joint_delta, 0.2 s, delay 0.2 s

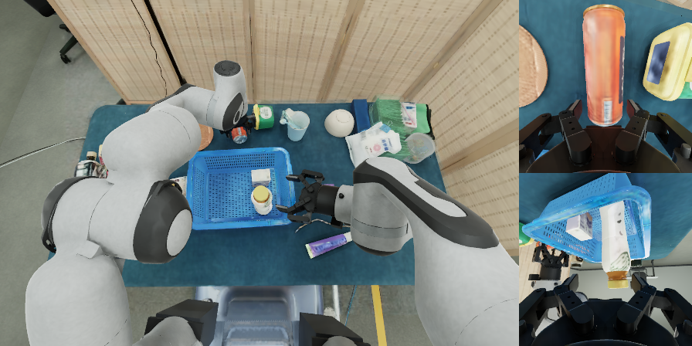R joints 0 -4 6 -151 91 124 -7, 440 -41 208, 23 85 -48, -97 25 -1, 82. L joints -3 49 -8 -83 8 131 -77, 712 139 45, -1 0 -100, 32 -95 0, 68. Camera 244 1 858, 36 5 -93, 10 -99 -1

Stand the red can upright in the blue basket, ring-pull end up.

R489466488529438478579499 L496523505507500516499501
